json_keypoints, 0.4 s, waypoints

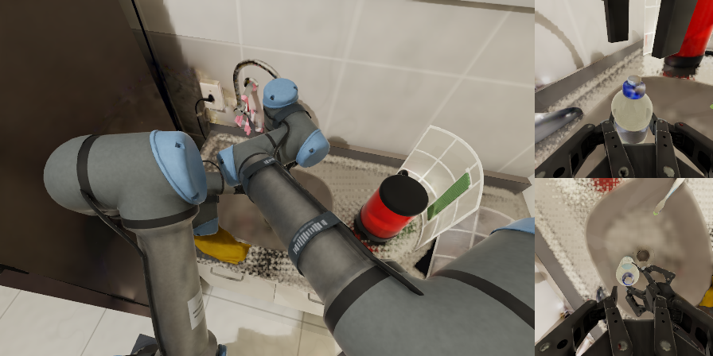R 613 86 144, 9 0 -100, -90 42 -8, 49. L 623 84 33, 47 -79 -40, -87 -49 -8, 51. Camera 152 3 792, 53 13 -84, 24 -97 0
{"right": {"points": [602.2, 85.2, 263.7, 643.8, 71.1, 146.8, 581.6, 100.1, 141.5]}, "left": {"points": [566.1, 178.9, 80.3, 592.1, 67.3, 30.1, 653.6, 101.6, 35.4]}}

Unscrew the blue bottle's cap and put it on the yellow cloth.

{"right": {"points": [609.6, 80.2, 212.7, 646.9, 67.7, 95.2, 591.3, 93.8, 90.9]}, "left": {"points": [566.2, 178.9, 80.5, 609.4, 76.9, 31.7, 636.6, 92.1, 34.1]}}
